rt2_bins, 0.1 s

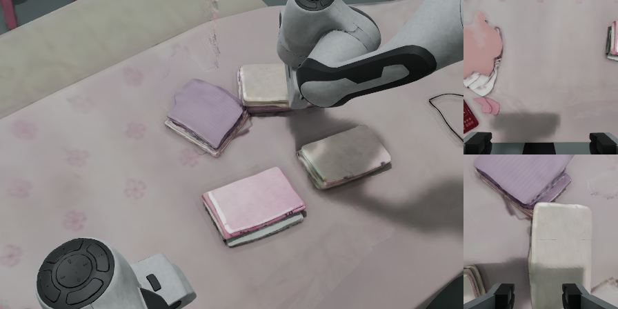R 659 -228 165, 19 -9 -98, 84 -50 21, 39. L 329 322 308, 2 0 -100, -1 -100 0, 78. Camera 128 291 1019, 43 -30 -85, -56 -83 0

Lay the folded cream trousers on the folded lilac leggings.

0 128 128 128 128 128 128 126 128 128 128 128 128 128 0
